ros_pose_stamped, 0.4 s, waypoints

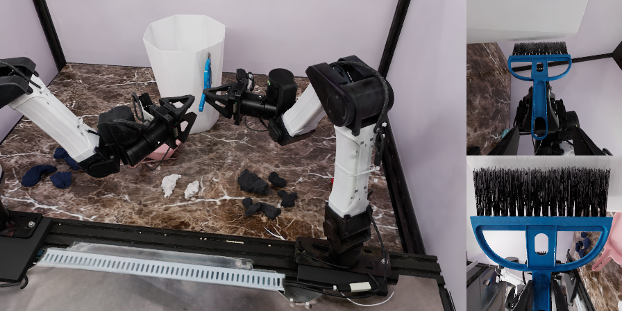R 293 -66 216, 17 98 6, 13 4 -99, 17. L 236 -34 216, 81 -58 11, -16 -3 99, 52. Camera -486 -221 767, 72 9 -69, 12 -99 0
right_pose: {position: {x: 0.2931, y: -0.0657, z: 0.2160}, orientation: {x: -0.686, y: 0.014, z: -0.105, w: 0.720}}
right_gripper: {position: 0.0171}
left_pose: {position: {x: 0.2364, y: -0.0336, z: 0.2163}, orientation: {x: 0.610, y: 0.268, z: 0.378, w: 0.643}}
left_gripper: {position: 0.0523}

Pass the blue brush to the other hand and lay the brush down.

right_pose: {position: {x: 0.2933, y: -0.0656, z: 0.2167}, orientation: {x: -0.686, y: 0.015, z: -0.104, w: 0.720}}
right_gripper: {position: 0.0000}
left_pose: {position: {x: 0.2512, y: -0.0488, z: 0.2123}, orientation: {x: 0.623, y: 0.263, z: 0.365, w: 0.640}}
left_gripper: {position: 0.0524}
